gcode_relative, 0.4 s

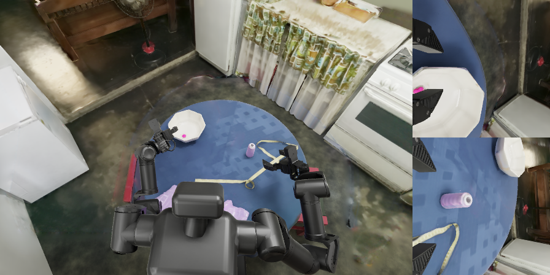R 461 -354 150, 66 43 -62, 54 -84 0, 108. L 630 225 107, 70 4 -71, 34 -89 29, 61. Camera -131 -46 1214, 55 3 -84, 5 -100 -1

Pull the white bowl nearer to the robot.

T2 G91 G1 X33.4 Y2.1 Z-33.8 A-0.1 B-0.1 C0.0 S56.2
